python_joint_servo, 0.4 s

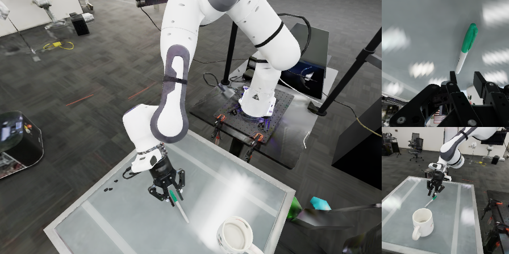R joints -56 51 46 -113 14 149 -107, 626 -15 55, 20 63 -75, -95 31 0, 32. Camera 756 150 686, -51 -40 -76, -61 79 0
arm.servo_j([-0.980, 0.890, 0.797, -1.971, 0.252, 2.599, -1.874])
arm.gripper.move(0.032)

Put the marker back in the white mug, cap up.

arm.servo_j([-0.963, 0.947, 0.778, -1.976, 0.251, 2.676, -1.882])
